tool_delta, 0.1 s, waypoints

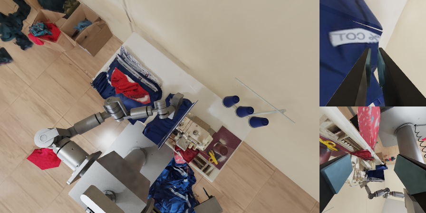R 262 1178 -442, -33 67 66, -89 1 -46, 70. L 146 1162 167, 44 80 41, 28 -55 79, 9. Camera 1308, 0 99 11, 100 0 0

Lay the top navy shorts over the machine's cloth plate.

R500500500500500500501 L501498502500499500491
